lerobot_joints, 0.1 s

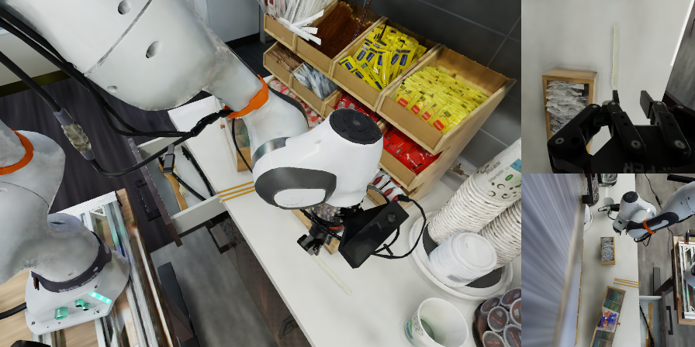R joints -23 6 -1 -135 -1 145 -125, 472 -212 119, 3 -3 -100, -98 -20 -2, 35. Camera 226 -392 708, 29 55 -78, 88 -47 0
{"j1.pos": -23.0, "j2.pos": 6.5, "j3.pos": -1.0, "j4.pos": -135.5, "j5.pos": -0.9, "j6.pos": 144.9, "j7.pos": -124.8, "grip.pos": 39}

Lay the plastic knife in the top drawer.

{"j1.pos": -26.4, "j2.pos": 20.8, "j3.pos": -1.6, "j4.pos": -124.2, "j5.pos": 1.1, "j6.pos": 145.4, "j7.pos": -131.7, "grip.pos": 38}
